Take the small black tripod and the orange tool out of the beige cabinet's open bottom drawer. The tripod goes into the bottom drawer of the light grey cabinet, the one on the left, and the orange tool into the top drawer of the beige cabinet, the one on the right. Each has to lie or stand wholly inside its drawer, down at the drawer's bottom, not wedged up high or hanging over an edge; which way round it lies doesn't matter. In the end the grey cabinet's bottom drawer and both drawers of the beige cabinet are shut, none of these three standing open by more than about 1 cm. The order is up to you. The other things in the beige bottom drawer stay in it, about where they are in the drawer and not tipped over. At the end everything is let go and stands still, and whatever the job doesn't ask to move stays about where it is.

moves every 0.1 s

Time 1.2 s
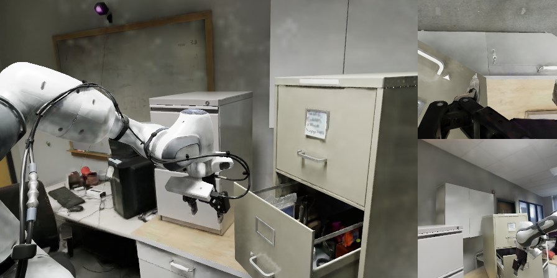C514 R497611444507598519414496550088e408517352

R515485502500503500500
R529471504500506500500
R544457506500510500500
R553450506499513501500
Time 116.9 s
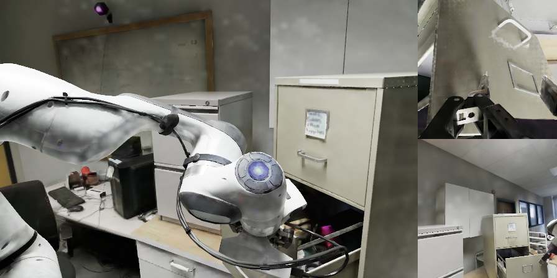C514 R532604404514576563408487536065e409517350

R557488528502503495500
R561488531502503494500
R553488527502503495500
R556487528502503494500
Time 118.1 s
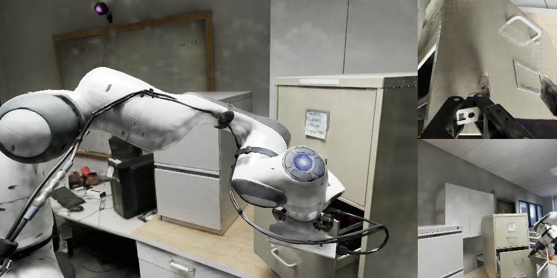C514 R562604419524574563409495541065e434519370

R560485531502503492500
R552484527502502493500
R552484527502502493500
R551484527502503492500
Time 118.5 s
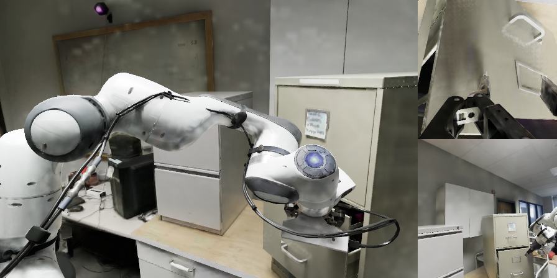C514 R572605424527573563409497542065e440522375

R548484525502503493500
R546483524503503493500
R542483522503502494500
R539483520503502494500
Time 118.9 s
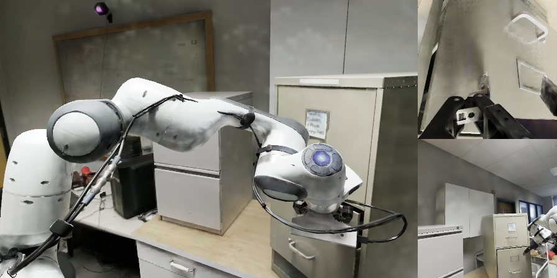C514 R579604427530572562410500544065e445525380

R535484518502501495500
R532484517502501496500
R530485516503501496500
R528484515503501497500
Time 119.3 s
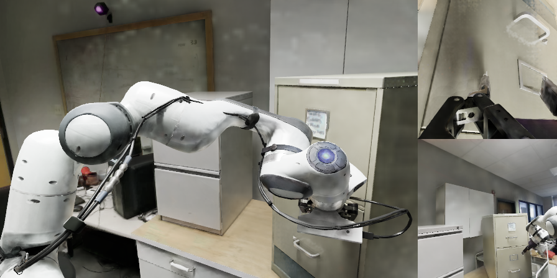C514 R583604429532572562410502544065e448527382

R527484514504501497500
R526484514504501498500
R518484510504501498500
R512484507503502497500
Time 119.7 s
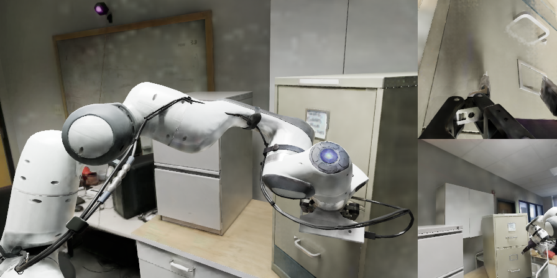C514 R584604430531572562410502543065e448527382

R499482500503502497500
R486479493503502497500
R485479493503502497500
R472478489503500499500
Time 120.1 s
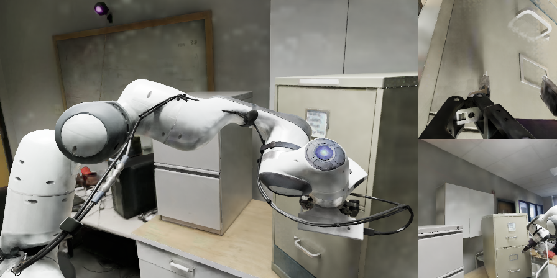C514 R583600428534570562411504545065e446526380

R463481486
R460484484
R461486484
R458482483
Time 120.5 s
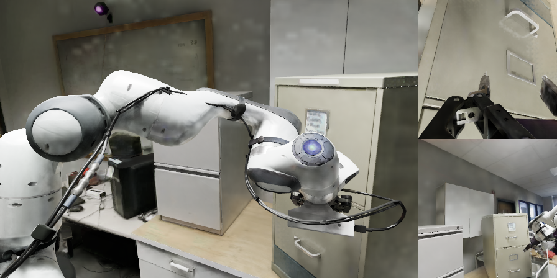C514 R576596425535569563410504544065e438521374

R455477482
R463482486
R472487491
R481495495
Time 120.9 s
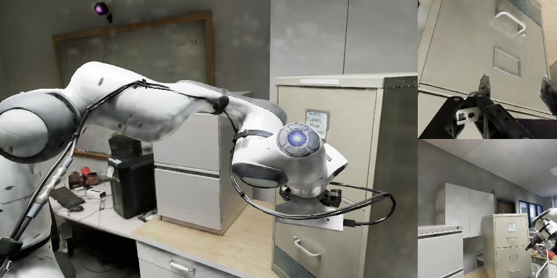C514 R568590421534569564410505543065e431518368

R488501497501502503500
R492503498500502503500
R495501498
R497499498
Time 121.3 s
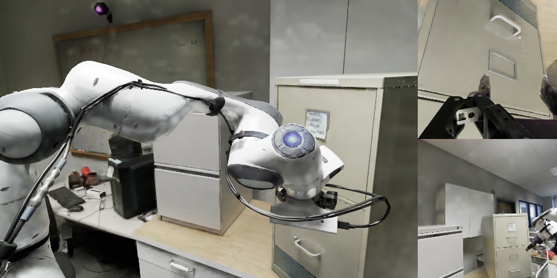C514 R566591421534570563411503545065e429518367

R499497498
R500497499
hold
hold
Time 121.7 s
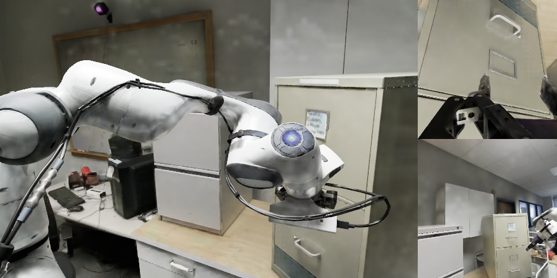C514 R565590420534569564411502545065e429518366

hold
hold
hold
hold
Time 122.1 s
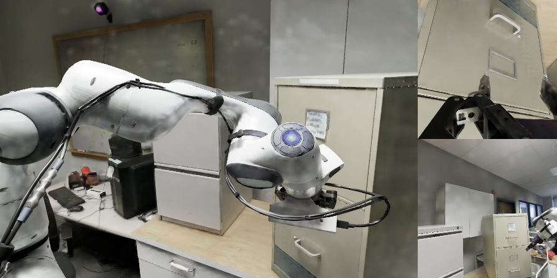C514 R565590421534569564411502545065e429518366

hold
hold
hold
hold
